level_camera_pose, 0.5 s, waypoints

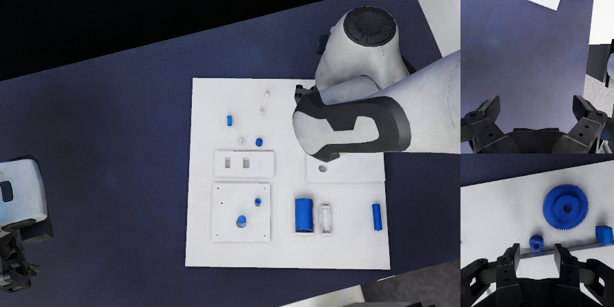R 182 934 353, -1 100 0, 98 1 -19, 42. L -273 686 85, 2 100 -2, 30 -3 -95, 85. Camera 990, 0 96 28, 100 0 0
R545734338499600500598501481042 L432671271502600498530497405085

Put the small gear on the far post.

R545737339500600500599500484042
